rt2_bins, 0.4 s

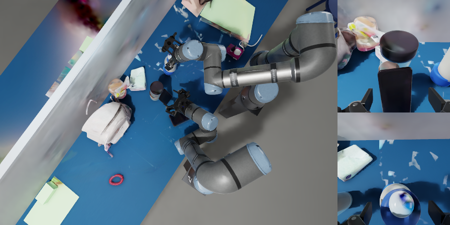R 501 -147 194, 34 0 -94, 0 -100 0, 88. L 401 24 138, 80 -5 -60, -3 -100 5, 87. Camera 268 218 1452, 7 -9 -99, -82 -57 0

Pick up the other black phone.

0 103 102 170 128 128 128 0 128 128 128 128 128 128 1
